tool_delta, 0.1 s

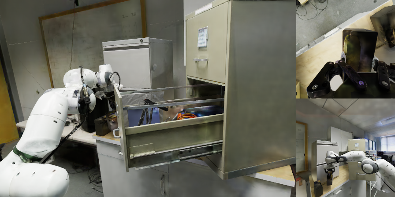R -252 383 1227, 11 99 8, -50 -1 87, 59. Camera 569, -1 23 97, 100 6 0

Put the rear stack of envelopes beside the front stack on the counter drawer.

R505506546501501499462
